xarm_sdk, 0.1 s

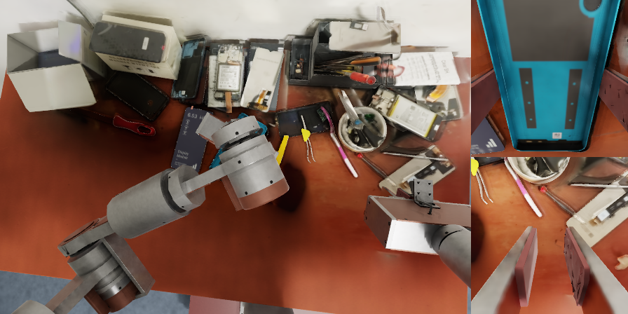R 411 -188 142, 35 0 -94, 0 -100 0, 20. L 492 117 27, 8 7 -99, -42 -90 -10, 76. Camera 399 61 661, 11 9 -99, 9 -99 -8
right.set_servo_cartesian([410.6, -187.9, 142.4, -179.7, -20.4, -0.4])
right.set_gripper_position(205)
left.set_servo_cartesian([491.8, 116.6, 27.3, -174.5, -2.3, -24.9])
left.set_gripper_position(774)

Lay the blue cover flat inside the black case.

right.set_servo_cartesian([410.7, -187.9, 142.4, -179.7, -20.4, -0.4])
right.set_gripper_position(191)
left.set_servo_cartesian([488.3, 115.3, 27.1, -174.5, -2.5, -24.8])
left.set_gripper_position(715)
